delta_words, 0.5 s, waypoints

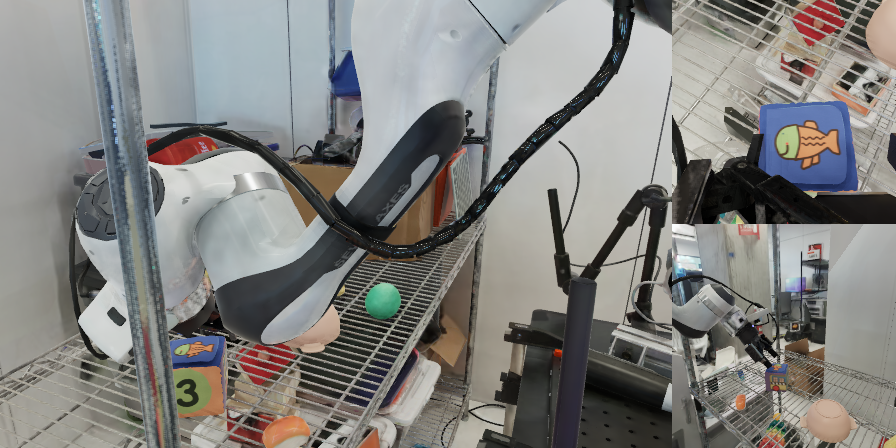R -184 359 608, -6 74 67, 99 -2 11, 88. Camera 469, 0 31 95, 100 0 0

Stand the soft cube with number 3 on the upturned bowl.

R left 9 near 6 tipaway 2 tipleft 1 close 1
